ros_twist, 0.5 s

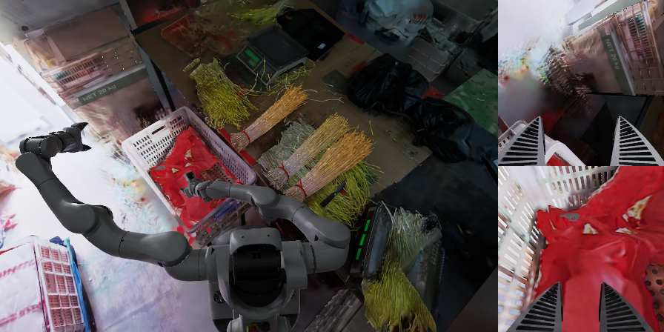R 492 349 -185, 41 47 -78, 55 -81 -19, 54. L 614 725 191, 65 9 -75, 76 -6 65, 101. Camera -95 23 1179, 46 -2 -89, -6 -100 -1

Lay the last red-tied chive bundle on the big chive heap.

right_twist: {linear: {x: 0.063, y: -0.008, z: 0.170}, angular: {x: 0.03, y: 0.08, z: -0.10}}
right_gripper: {position: 0.055}
left_twist: {linear: {x: 0.000, y: 0.000, z: 0.000}, angular: {x: 0.00, y: 0.00, z: 0.00}}
left_gripper: {position: 0.102}
